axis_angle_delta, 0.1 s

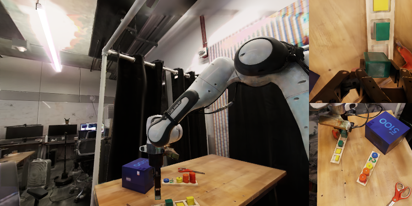R 501 234 75, 1 -2 -100, -93 36 -1, 37. Camera -74 489 392, 90 -41 14, -40 -91 -4

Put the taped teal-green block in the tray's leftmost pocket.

position: -1.9 0.6 -1.7; rotation: 0.11 0.13 0.99 6.1; gripper: 0.0
